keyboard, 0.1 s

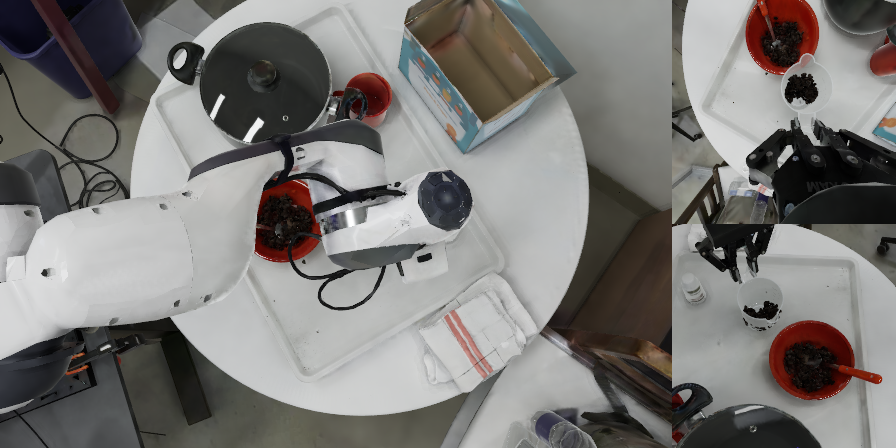R 78 961 179, -13 99 7, 47 0 88, 26. Camera 1102, 0 98 20, 100 0 0

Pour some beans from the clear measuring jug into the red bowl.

> f4 i1 j2 x26
